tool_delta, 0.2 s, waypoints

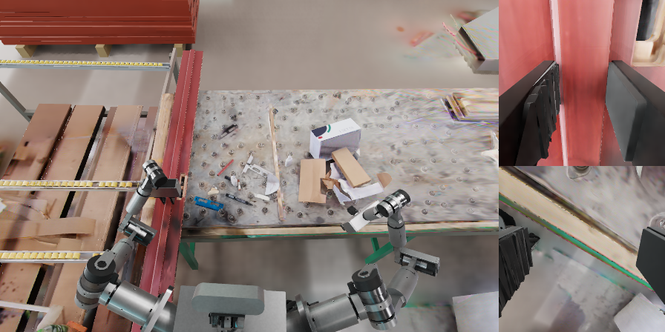R 441 1121 435, -1 97 24, 82 -13 55, 72. L -344 1182 554, 0 100 1, 100 0 1, 30. Camera 1238, 1 85 53, 100 -2 0

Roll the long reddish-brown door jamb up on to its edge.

R500500500 L496501500499500499470
